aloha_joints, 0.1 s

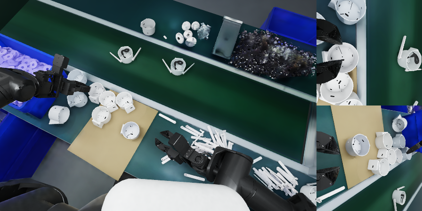R joints -31 -45 66 -136 -49 51 -10, 277 70 152, 26 70 -67, 94 -35 0, 26. L joints 78 85 53 -98 87 32 -4, 396 513 118, 48 -13 -87, -12 -99 8, 33. Camera 174 39 897, 30 11 -95, 34 -94 0
[1.367, 1.487, 0.928, -1.704, 1.513, 0.554, -0.071, 0.36, -0.543, -0.784, 1.154, -2.373, -0.858, 0.884, -0.176, 0.28]

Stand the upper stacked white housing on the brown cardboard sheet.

[1.379, 1.547, 0.910, -1.592, 1.479, 0.526, -0.166, 0.39, -0.543, -0.784, 1.154, -2.373, -0.858, 0.884, -0.176, 0.28]
